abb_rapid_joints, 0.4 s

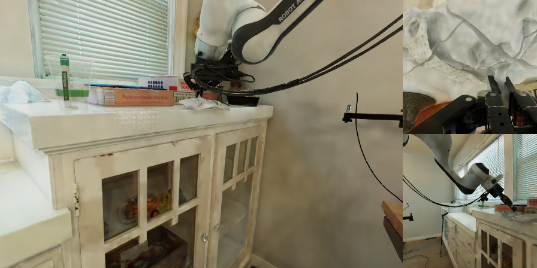R joints 11 23 -22 -104 -45 150 80, 737 -176 48, 41 -53 -74, 78 63 -2, 9. Camera 396 509 63, 42 -89 -20, -90 -44 6
MoveAbsJ [10.7,22.7,-21.7,-103.7,-45.5,149.6,79.9], vmax, fine, tool0;
g_MoveTo 9.2;

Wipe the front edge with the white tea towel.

MoveAbsJ [10.9,22.1,-22.3,-105.4,-46.6,151.9,81.2], vmax, fine, tool0;
g_MoveTo 0.2;
